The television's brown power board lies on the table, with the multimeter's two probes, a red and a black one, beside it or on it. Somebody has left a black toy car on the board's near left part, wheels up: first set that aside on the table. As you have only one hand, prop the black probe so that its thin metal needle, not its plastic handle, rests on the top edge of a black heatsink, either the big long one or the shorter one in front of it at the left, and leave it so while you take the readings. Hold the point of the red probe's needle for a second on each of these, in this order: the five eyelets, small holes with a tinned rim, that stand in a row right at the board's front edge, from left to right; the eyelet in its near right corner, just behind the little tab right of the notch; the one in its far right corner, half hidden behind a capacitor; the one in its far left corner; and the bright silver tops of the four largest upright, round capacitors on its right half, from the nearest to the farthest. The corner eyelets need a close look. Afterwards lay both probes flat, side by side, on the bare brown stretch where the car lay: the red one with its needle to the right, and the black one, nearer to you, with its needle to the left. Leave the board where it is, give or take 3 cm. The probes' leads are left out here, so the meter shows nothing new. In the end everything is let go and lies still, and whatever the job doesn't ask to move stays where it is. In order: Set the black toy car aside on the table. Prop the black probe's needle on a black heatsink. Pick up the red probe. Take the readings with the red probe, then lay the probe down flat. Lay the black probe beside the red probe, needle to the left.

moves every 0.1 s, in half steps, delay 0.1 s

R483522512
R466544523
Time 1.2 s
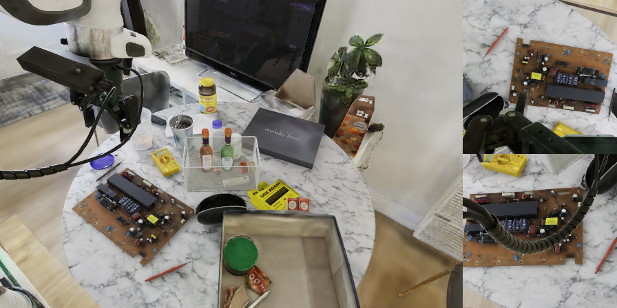C543 R435596358486599489411492544088e372499274

R468542523
R460558529498504500500
R458566531
R452578536498506501500
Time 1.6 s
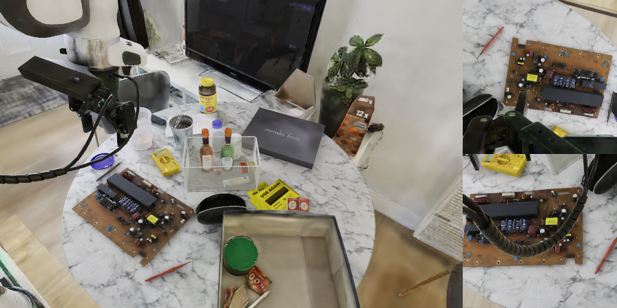C543 R431602360487598488410493543088e374499276

R460564527
R462568528496506501500
R462570528498506500500
R457580533498506500500
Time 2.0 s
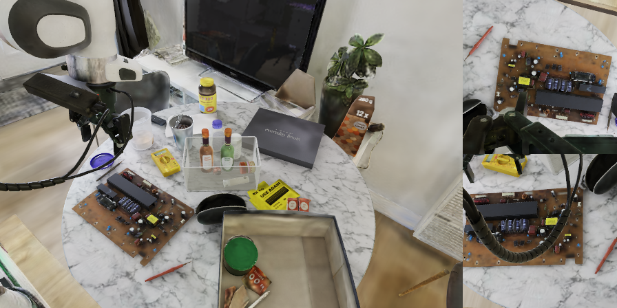C543 R426612364486598486410494544088e376498281

R465564526498506500500
R463568524496506501500
R465572526496508501500
R460582529496508501500
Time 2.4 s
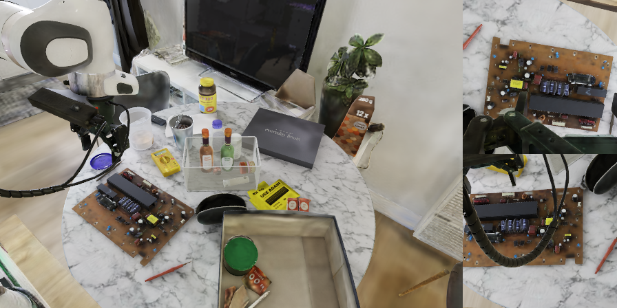C543 R421622367486598484411495545088e380497288

R465566525498506501500
R465572525498506501500
R465574526498506501500
R460584527496508499500
